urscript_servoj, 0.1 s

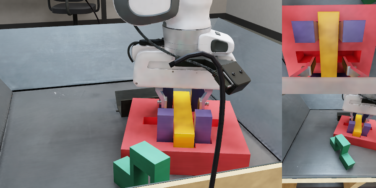R joints -11 41 1 -94 -2 136 -34, 678 -120 73, 0 0 -100, -94 33 0, 62. Camera 430 -727 390, 23 89 -39, 97 -25 0
servoj([-0.1914, 0.7238, 0.0195, -1.6419, -0.0284, 2.3701, -0.5909])
rq_move(52)

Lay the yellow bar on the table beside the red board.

servoj([-0.1925, 0.7386, 0.0207, -1.6384, -0.0304, 2.3817, -0.6065])
rq_move(54)
